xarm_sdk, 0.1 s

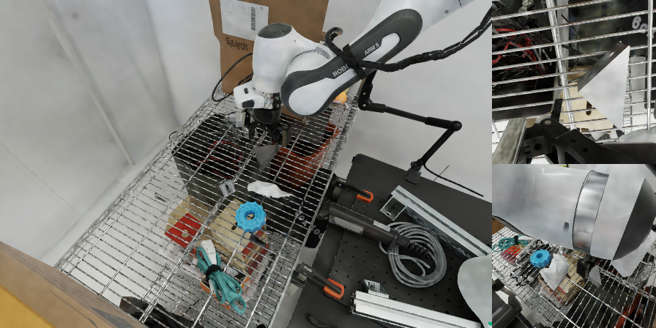R 602 -140 70, 0 1 -100, -100 8 0, 88. Camera 366 364 693, 31 -52 -79, -86 -51 0
arm.set_servo_cartesian([602.1, -140.0, 70.1, -179.8, 0.3, -94.6])
arm.set_gripper_position(850)

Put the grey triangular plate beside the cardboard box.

arm.set_servo_cartesian([607.0, -140.0, 52.7, -179.9, 0.2, -94.6])
arm.set_gripper_position(848)
